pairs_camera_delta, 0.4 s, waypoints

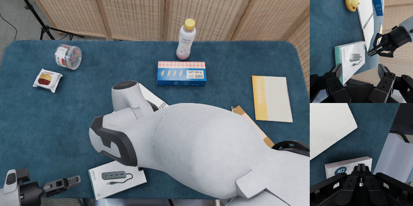R -51 224 756, 10 83 54, 33 49 -81, 1. L -263 262 705, 87 -15 48, 37 -46 -81, 71. Camera 842, 1 -37 -93

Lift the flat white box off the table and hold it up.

R: position x=-3 y=-4 z=+6 rotation rx=+1.2 ry=-0.1 rz=-0.3 grip=-1 | L: position x=+5 y=+0 z=-10 rotation rx=+0.5 ry=+2.1 rz=-0.3
